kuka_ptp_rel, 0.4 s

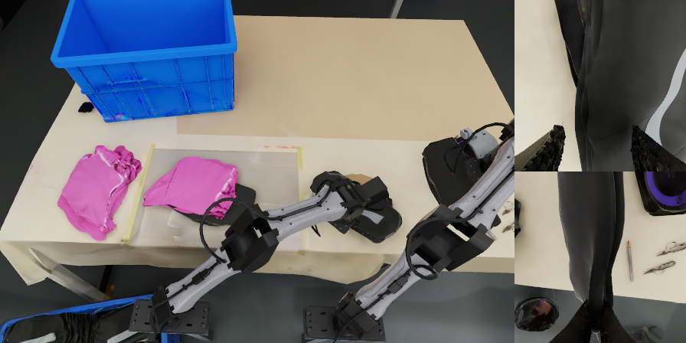R joints -45 121 139 -91 0 -61, 315 -540 249, 20 -21 -96, 25 -93 25, 9. L joints -62 144 133 -60 -8 -111, 284 -253 56, 25 -21 -95, 72 -61 33, 50. Camera -91 -5 914, 52 2 -85, 4 -100 0

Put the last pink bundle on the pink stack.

R: GRIP(0.0)
L: PTP_REL {A1 2.76, A2 -10.83, A3 -7.71, A4 2.00, A5 6.82, A6 21.16}
L: GRIP(54.3)
